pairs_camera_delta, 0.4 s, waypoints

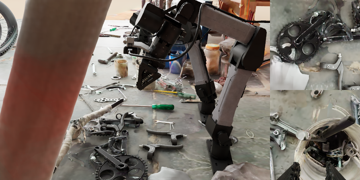R 33 -203 1548, -13 67 74, 97 -8 24, 29. L 22 -30 851, -46 80 37, 10 -37 92, 94. Camera 612, 0 -92 -38

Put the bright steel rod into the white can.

R: position x=-47 y=+19 z=-41 rotation rx=-5.6 ry=-0.7 rz=-4.9 grip=+1 | L: position x=+0 y=+0 z=+0
